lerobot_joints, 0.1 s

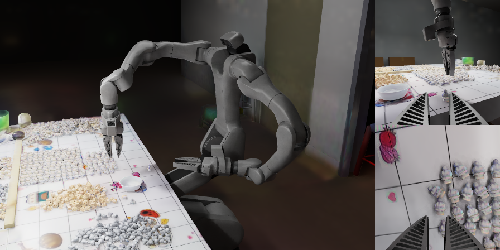R joints 13 -12 -111 -77 36 -67 62, 272 -70 54, -3 -12 -99, 99 -13 -1, 27. L joints 114 67 58 -110 1 -51 52, 21 113 59, 89 -45 2, -45 -89 0, 32. Base. Camera 467 1606 805, -29 -89 -34, -95 31 0
{"right_j1.pos": 13.2, "right_j2.pos": -12.0, "right_j3.pos": -111.2, "right_j4.pos": -77.0, "right_j5.pos": 36.3, "right_j6.pos": -67.4, "right_j7.pos": 62.0, "right_grip.pos": 22, "left_j1.pos": 114.2, "left_j2.pos": 67.5, "left_j3.pos": 57.6, "left_j4.pos": -110.4, "left_j5.pos": 0.8, "left_j6.pos": -50.8, "left_j7.pos": 52.0, "left_grip.pos": 27, "forward.pos": 0.0, "left.pos": 0.0, "turn_left.pos": 0.0}

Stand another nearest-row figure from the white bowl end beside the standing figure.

{"right_j1.pos": 14.1, "right_j2.pos": -10.7, "right_j3.pos": -112.7, "right_j4.pos": -75.9, "right_j5.pos": 39.4, "right_j6.pos": -66.4, "right_j7.pos": 59.9, "right_grip.pos": 22, "left_j1.pos": 114.2, "left_j2.pos": 67.5, "left_j3.pos": 57.6, "left_j4.pos": -110.4, "left_j5.pos": 0.8, "left_j6.pos": -50.8, "left_j7.pos": 52.0, "left_grip.pos": 28, "forward.pos": -0.1, "left.pos": 0.0, "turn_left.pos": 0.0}
